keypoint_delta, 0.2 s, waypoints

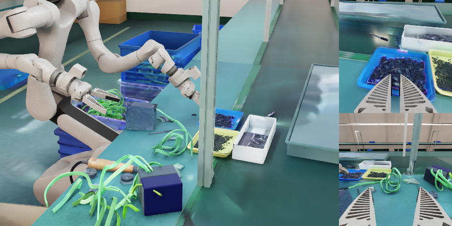R -236 624 1585, 89 37 -27, -29 0 -96, 119. L 185 753 1868, 69 72 -10, -15 1 -99, 21. Camera 820, 0 38 92, 100 0 0

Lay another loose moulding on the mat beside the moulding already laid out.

L524504450505502513496502523
